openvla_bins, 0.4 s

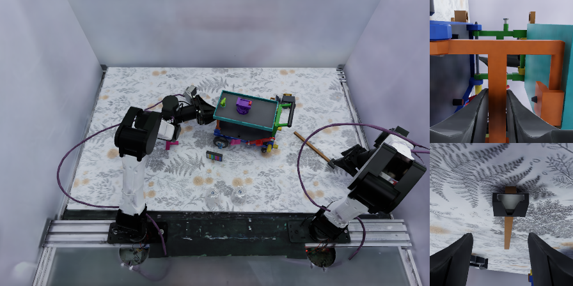R 468 62 984, -15 31 94, -76 57 -31, 48. L 18 -117 1017, 95 -28 15, -1 -50 -86, 14. Camera 937, -1 -50 -86

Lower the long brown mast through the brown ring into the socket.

127 133 138 128 128 128 133 128 128 128 128 128 128 0
